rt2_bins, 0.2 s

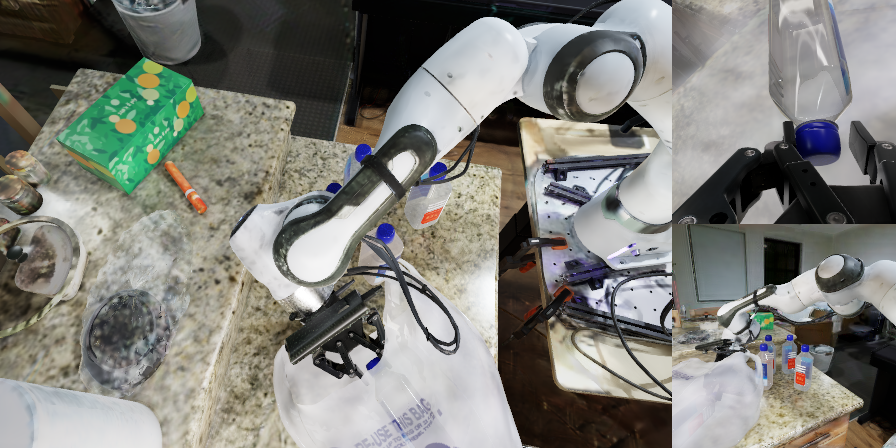R 511 341 29, -66 50 -56, 73 58 -35, 45. Camera 582 451 808, 2 -44 -90, -100 -7 1

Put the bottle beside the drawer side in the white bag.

0 135 127 139 123 127 129 128
